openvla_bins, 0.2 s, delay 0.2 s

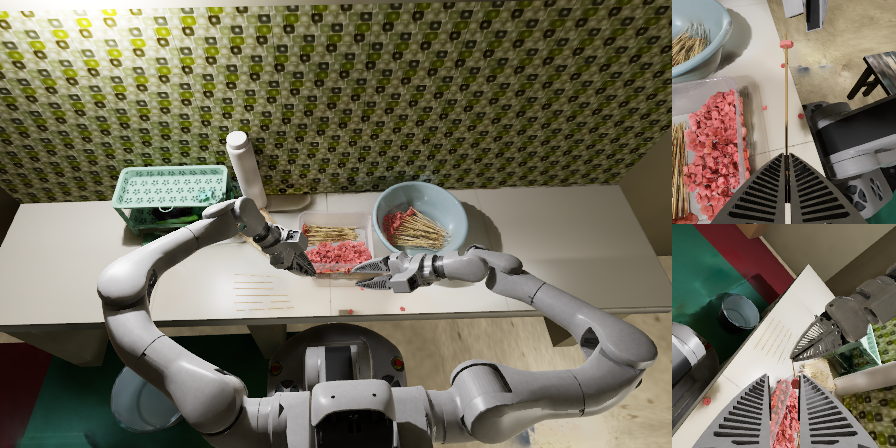R 65 151 1150, -81 17 57, -32 -93 -19, 33. L -76 153 1244, 52 55 65, -20 82 -54, 2. Camera 1293, 1 -54 -84

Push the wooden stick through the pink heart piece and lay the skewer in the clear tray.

129 126 127 129 128 128 72 132 116 137 130 113 130 0
